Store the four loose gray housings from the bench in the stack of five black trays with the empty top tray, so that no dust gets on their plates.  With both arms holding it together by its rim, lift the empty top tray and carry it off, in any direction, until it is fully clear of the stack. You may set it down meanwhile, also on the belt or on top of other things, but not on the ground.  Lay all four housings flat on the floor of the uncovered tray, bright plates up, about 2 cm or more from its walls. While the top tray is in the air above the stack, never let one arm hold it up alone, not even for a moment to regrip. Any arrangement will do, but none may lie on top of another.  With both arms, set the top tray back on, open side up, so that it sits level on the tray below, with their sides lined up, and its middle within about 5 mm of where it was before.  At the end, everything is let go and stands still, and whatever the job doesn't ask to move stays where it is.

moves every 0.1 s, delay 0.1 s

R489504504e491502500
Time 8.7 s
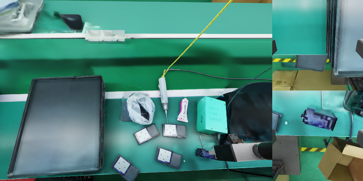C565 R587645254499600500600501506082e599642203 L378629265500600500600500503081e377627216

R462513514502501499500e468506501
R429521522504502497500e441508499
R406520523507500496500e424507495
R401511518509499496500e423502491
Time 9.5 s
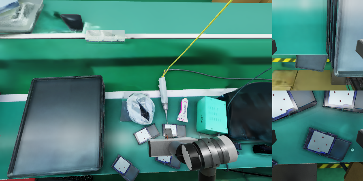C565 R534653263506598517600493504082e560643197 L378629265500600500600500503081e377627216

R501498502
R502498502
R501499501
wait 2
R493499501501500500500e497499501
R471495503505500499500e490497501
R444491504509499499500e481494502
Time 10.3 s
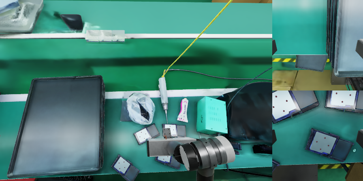C565 R530653263507598519600492502082e557642197 L378629265500600500600500503081e377627216

R422487502513497500500e473491502
R409483495516497501500e469490500
R404480488517497502500e467488501
R407481482517496503500e470487500
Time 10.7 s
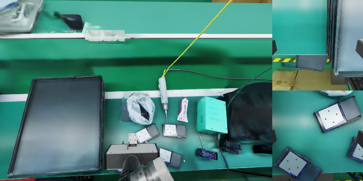C565 R493647260504591540600495504082e546639197 L378629265500600500600500503081e377627216

R418482479516495504500e474488500
R438486479512496504500e481491499
R463491486507497503500e488494499
R486496494503498501500e496498500
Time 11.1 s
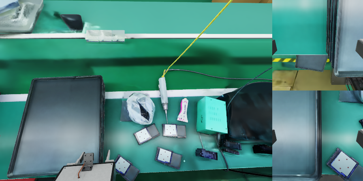C565 R468641252496583555600500508082e538635196 L378629265500600500600500503081e377627216

R498499499
hold
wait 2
L503503503502500500500e502502498
L509511511506499500500e506509492
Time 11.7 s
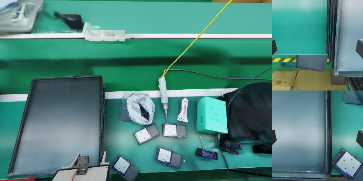C565 R466640251495582557600500509082e537635196 L378629265499600501600501503081e378629214

L517519519511498500500e511516484
L522524524515498500500e515522477
L525523525517499500500e517524472
L524518524517499500500e517523472
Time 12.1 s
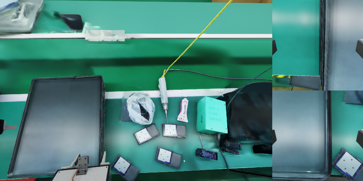C565 R466640251495582557600500509082e537635196 L386638276498597523600500507081e383635207

L521513521516499500500e516520473
L516508514513500500500e513515477
L510504508508500500500e508509486
L504502502e503503495
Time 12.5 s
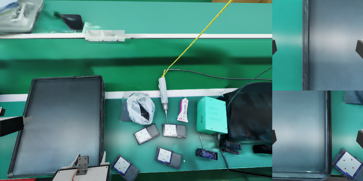C565 R466640251495582557600500509082e537635196 L392641283497591540600500507081e388642199

hold
hold
hold
hold
R503505500500501506460 L497505499500500493460
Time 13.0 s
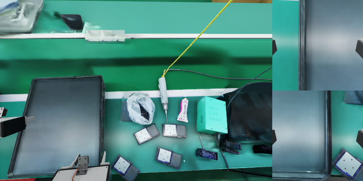C565 R466640251495582557600500509082e538635196 L393642284497591541600500507081e389643197

R506510500499501512460 L494509499500500486460
R507510499499500509478e524512501 L493508499500499489479
R507509500499500508489e526510504 L494508499500499490490
R507510501500500511500 L494510499500500486500
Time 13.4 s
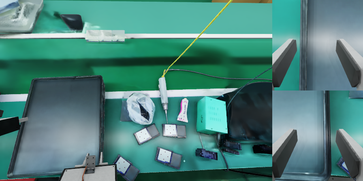C565 R468643252485581556599513508038e545640194 L391644283511590542598484507039e389644194

R506507501500501509500 L494508499500499489500
R507509500499501509500 L493508499500499488500e494504491
R507510500499501513500e534514492 L493510499501500485500e493505490
R506509500499500508500e528508499 L492507499500499490500
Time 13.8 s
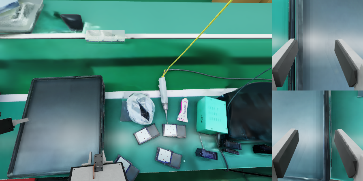C565 R469646252471578556595530507036e554645192 L390647283530585544593464506037e389646191

R504510500 L497508499
R499512500 L502511500
R498513499 L503512500
R499509500 L501507500
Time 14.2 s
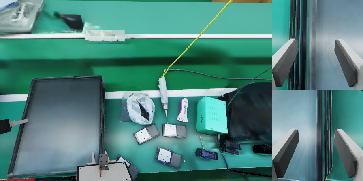C565 R470651253467577555594535507036e561647191 L389652283534583544591459508037e389647188

R500506500500501499477e506499506 L499505500500500501476e494502495
R500504500500500500477e506498508 L498505500500500501476e493503494
R500502500500499500493 L499503499500500500493
hold
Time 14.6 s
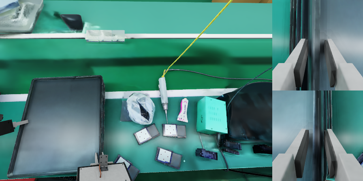C565 R469653252467577555594535507014e563647192 L389654283533583544591460507015e388648186

L501502498
L502504497
R500500500500500500486 L502503498501500500485
R500501500500500500486 L501502499500500500485
